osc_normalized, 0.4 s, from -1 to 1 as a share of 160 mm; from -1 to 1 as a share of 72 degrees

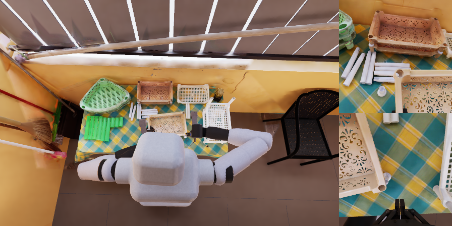R 234 -175 103, 5 -1 -100, -5 -100 1, 0. L 287 123 105, 70 0 -71, 11 -99 11, 13. Camera 7 -9 1309, 31 -1 -95, 2 -100 1

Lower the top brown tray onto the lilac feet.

[-0.004, 0.003, 0.000, 0.000, 0.000, 0.000, 1.00, -0.019, -0.018, -0.086, -0.012, 0.016, -0.006, 1.00]
